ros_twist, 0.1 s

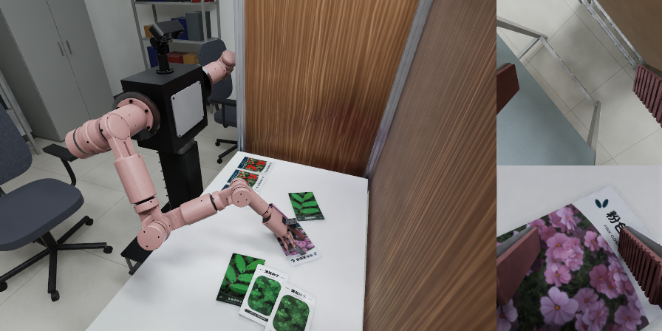R 595 -240 17, 69 13 -72, 18 -98 -1, 62. L 358 502 325, 30 -2 -95, -66 -73 -19, 81. Camera 620 -878 775, -28 78 -56, 94 34 0

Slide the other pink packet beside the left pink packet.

right_twist: {linear: {x: -0.174, y: -0.006, z: 0.007}, angular: {x: -0.06, y: 0.03, z: 0.62}}
right_gripper: {position: 0.061}
left_twist: {linear: {x: 0.000, y: 0.000, z: 0.000}, angular: {x: 0.00, y: 0.00, z: 0.00}}
left_gripper: {position: 0.081}
